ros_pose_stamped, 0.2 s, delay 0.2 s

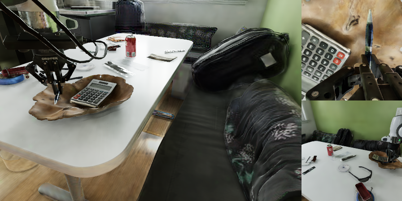R 451 1 72, -1 -2 -100, -84 54 0, 12. Camera 274 -522 328, 66 56 -51, 66 -75 4
pose: {position: {x: 0.4505, y: 0.0013, z: 0.0716}, orientation: {x: 0.479, y: -0.878, z: 0.004, w: 0.011}}
gripper: {position: 0.0119}

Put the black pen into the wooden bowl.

pose: {position: {x: 0.4510, y: 0.0018, z: 0.0508}, orientation: {x: 0.480, y: -0.877, z: 0.004, w: 0.011}}
gripper: {position: 0.0000}
